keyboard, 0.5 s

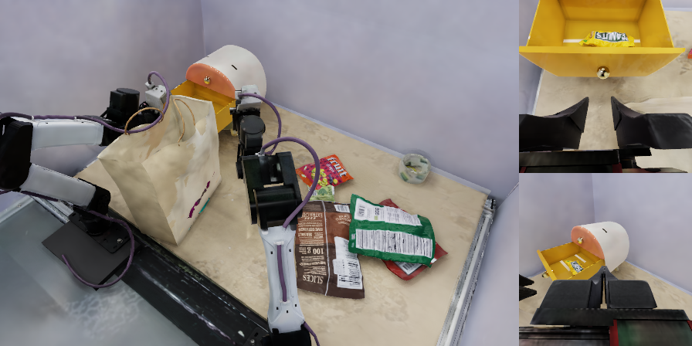R -52 600 831, -17 -24 96, 99 1 17, 0. L -278 694 820, 49 47 73, 83 -1 -56, 44. Camera 819, 0 73 68, 100 0 0

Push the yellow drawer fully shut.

L> x1
